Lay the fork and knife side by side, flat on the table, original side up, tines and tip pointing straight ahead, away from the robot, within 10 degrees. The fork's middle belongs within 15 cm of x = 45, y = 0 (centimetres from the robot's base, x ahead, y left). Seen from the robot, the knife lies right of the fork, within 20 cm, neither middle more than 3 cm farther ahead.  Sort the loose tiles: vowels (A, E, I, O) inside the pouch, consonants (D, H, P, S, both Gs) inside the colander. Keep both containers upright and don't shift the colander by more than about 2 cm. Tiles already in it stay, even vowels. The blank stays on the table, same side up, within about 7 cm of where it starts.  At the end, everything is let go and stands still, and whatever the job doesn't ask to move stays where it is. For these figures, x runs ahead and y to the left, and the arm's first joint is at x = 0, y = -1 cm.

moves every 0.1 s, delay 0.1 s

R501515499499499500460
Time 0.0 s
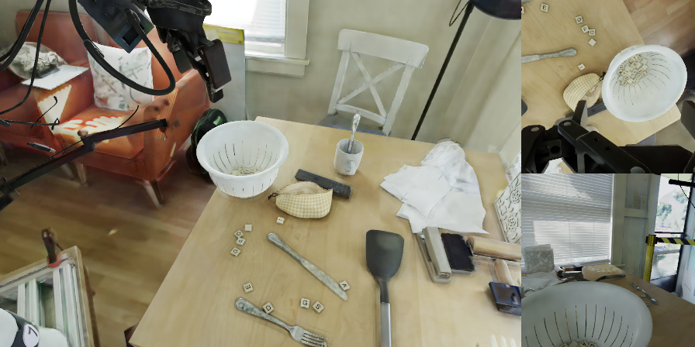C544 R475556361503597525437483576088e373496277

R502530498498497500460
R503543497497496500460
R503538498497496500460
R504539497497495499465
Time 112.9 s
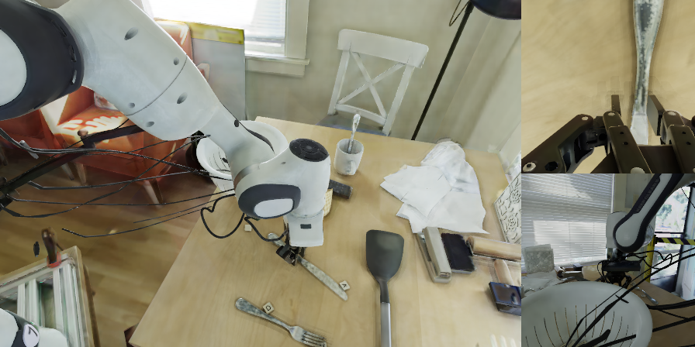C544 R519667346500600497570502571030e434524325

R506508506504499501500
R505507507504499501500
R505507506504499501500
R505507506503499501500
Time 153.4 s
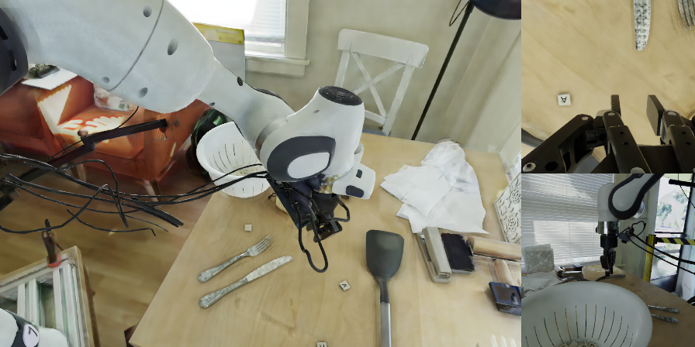C544 R529643347498600496462503593030e434516313

R532527481504500499500
R532526482504500499500
R532526482504499499500
R531525483504499499500
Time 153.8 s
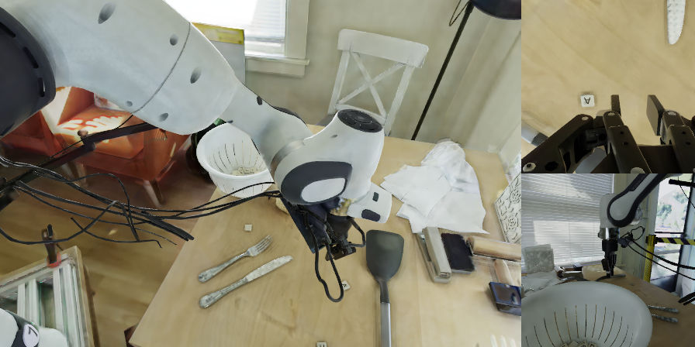C544 R535649337498600496465503594030e439521312

R525521490504499499500
R523519494504499499500
R521517496504499498500
R520516497504498498500
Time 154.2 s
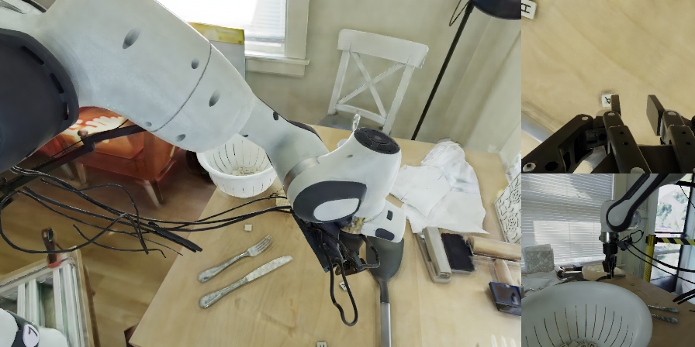C544 R539652332498600496466503594030e443524311

R519515497504498498500
R517515497503498499500
R517514498503499499500
R516514498504499499500
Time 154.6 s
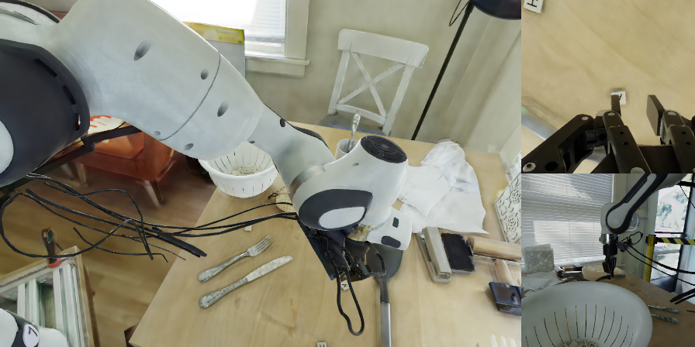C544 R542654330498600496466503594030e444526310

R516514498504499499500
R514513498504498499500
R513511500504498499500
R511510503504498499500
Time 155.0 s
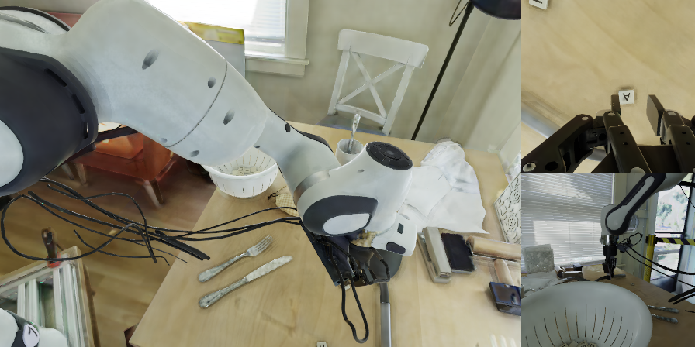C544 R543656328498600496467503594030e446527310

R510509505504498499500
R509509505503498499500
R509509505503498499500
R508508504503498499500
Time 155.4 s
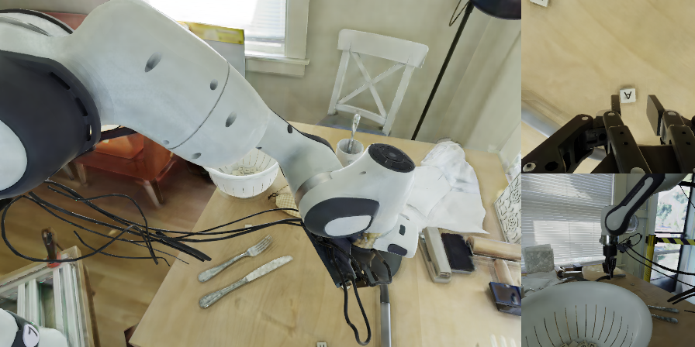C544 R544656328498600497466502594030e446528310

R507507502
R504504502
R502501502
R500499503
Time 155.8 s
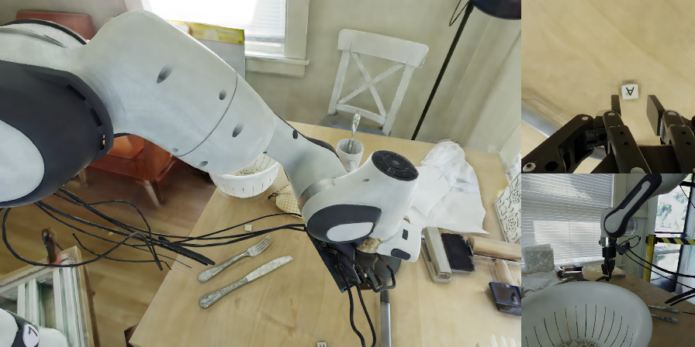C544 R546659328499600499465500594030e448530310

R499498502
R498498501
R498498500
R498498499
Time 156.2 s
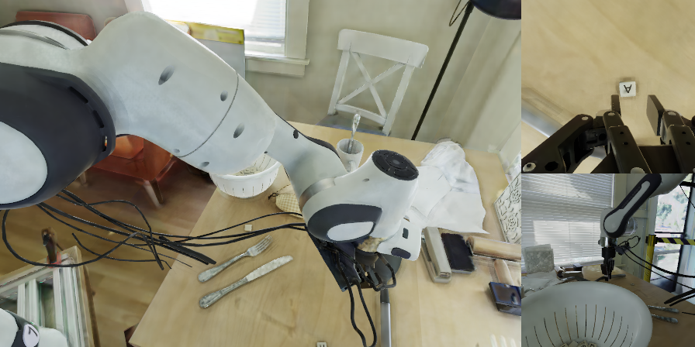C544 R546658329499600500465500594030e448530310

R498498499
R498498499
R498498499
R498498499
R498507500500497500500
R498514500500494500500
R498519500500493500500
R499522499499493500500
R501521498499494500500
R502519498499496499500
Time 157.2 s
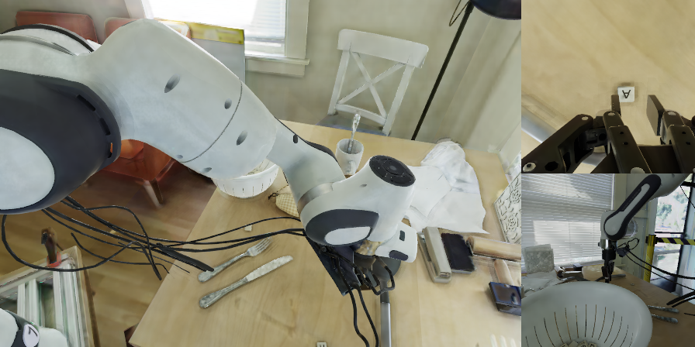C544 R545662329498600500460499592030e449531310

R503516499499497499500
R503515499
R503515499
R503514499
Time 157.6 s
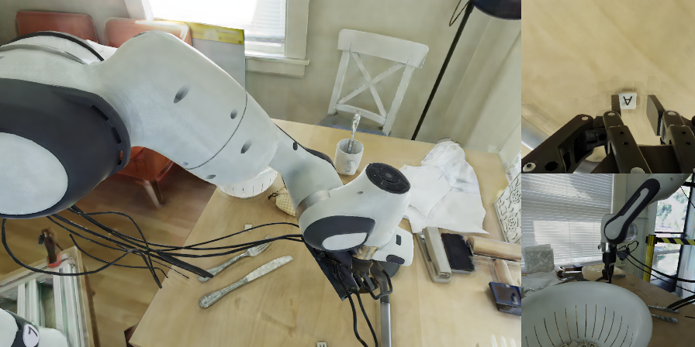C544 R545665329499600500458499591030e450533310

R504513498
R504511499
R504509499
R504507499
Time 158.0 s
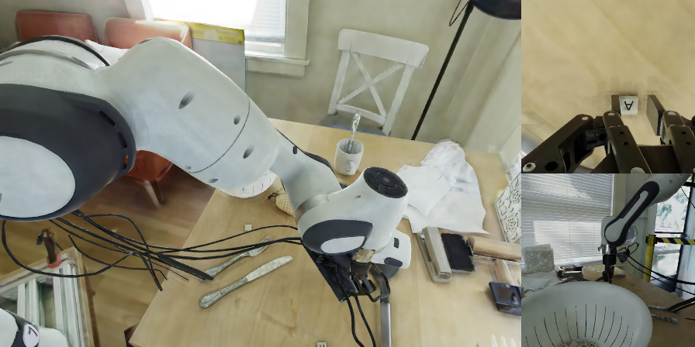C544 R545667329499600500458499591030e451534310

R505506499
R505506499
R505506499
R504505499
R503504500
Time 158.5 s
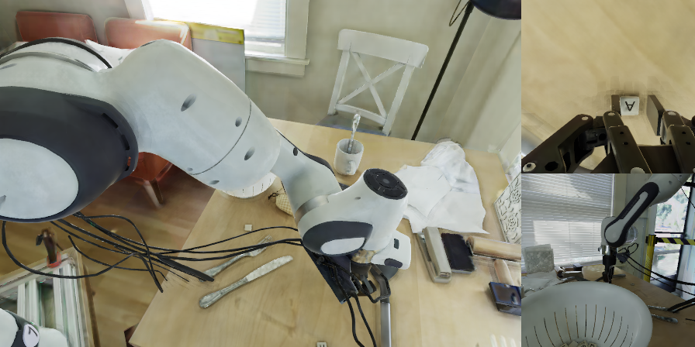C544 R545668329499600500457499590030e451535310

R502502500
hold
hold
hold
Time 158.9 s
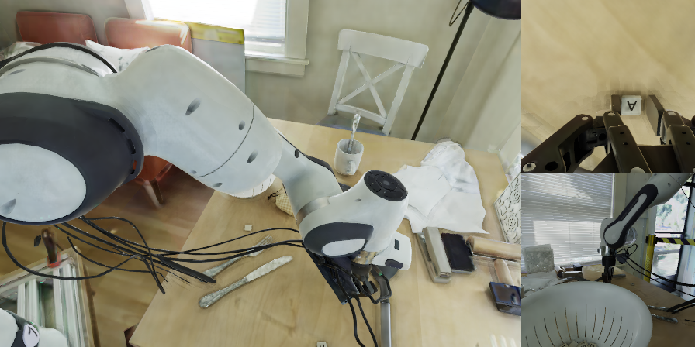C544 R546669329499600500457500590030e452536310

hold
hold
R499499499500500500470
R499500499500500500470
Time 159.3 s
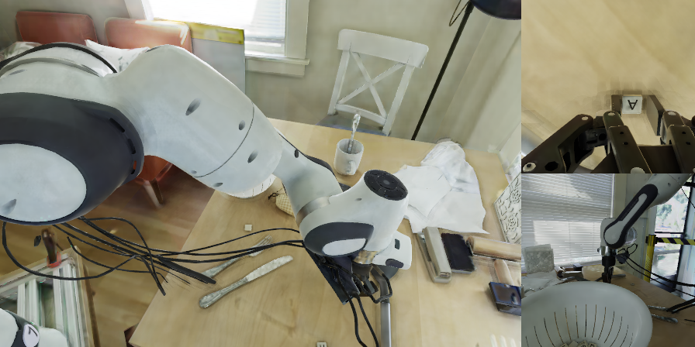C544 R546669329499600500457500590028e452536310

R499500499500500500474
R499500499500500500483
R499500499500500500484
R499500500500500500484
R499494501
R499488502
R497476511500495500490
R496465521500489500490
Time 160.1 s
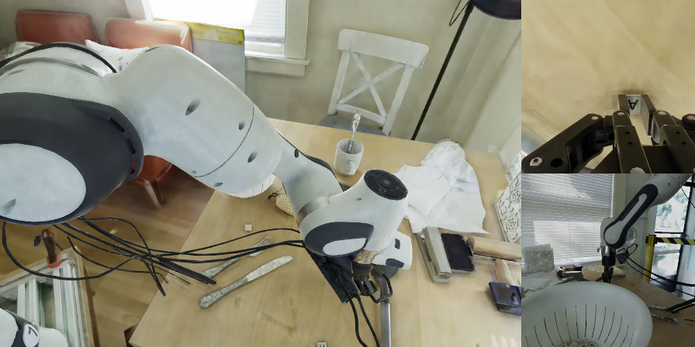C544 R547669329500600499456500590017e451535310

R492464533500482501490
R489467539500477502490
R487474541499474502490
R487480541499472502490
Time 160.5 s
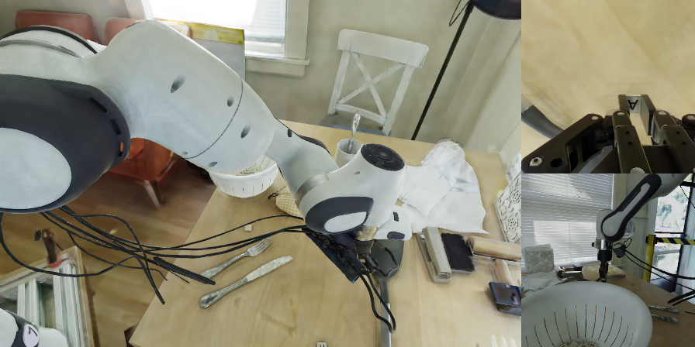C544 R546659340501600500438501579017e449532311

R487484540499472502490
R488485540499472502490
R487486539498471502490
R487486540498471502490
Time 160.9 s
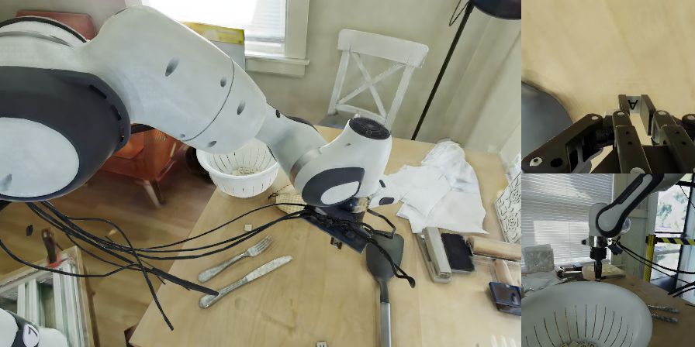C544 R544656352501600500421501561017e447531313

R486488541498471502490
R486490541499471502490
R487492541499471501490
R487494541499471501490
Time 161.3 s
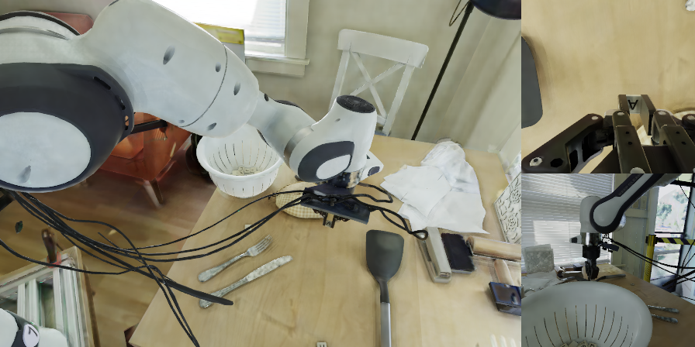C544 R540652366501600500405501531017e446531316

R488496541498471501490
R488497542498471502490
R489499542498472502490
R490500542498472501490
